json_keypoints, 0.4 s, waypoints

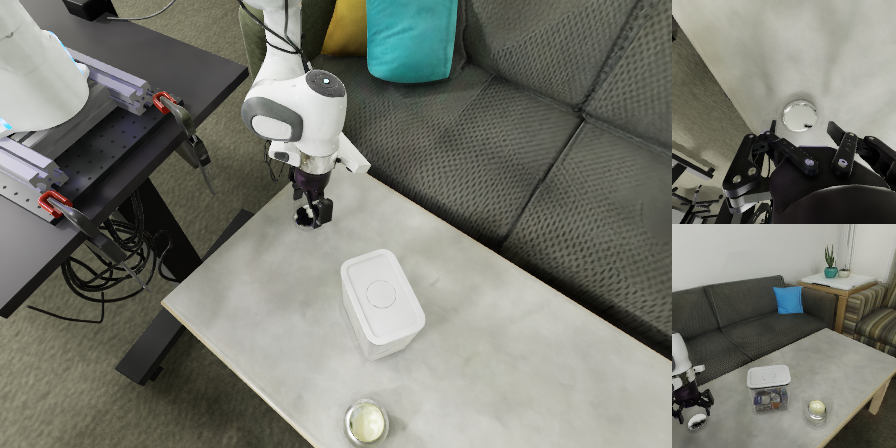R 361 195 30, -7 -15 -99, 87 -50 1, 88. Camera 665 -222 814, -25 46 -85, 88 48 0
{"arm": {"points": [370.2, 213.3, 148.5, 314.6, 222.2, 29.6, 408.2, 168.0, 30.9]}}

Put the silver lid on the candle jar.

{"arm": {"points": [372.6, 214.7, 126.0, 315.6, 225.0, 7.8, 408.5, 169.3, 7.8]}}
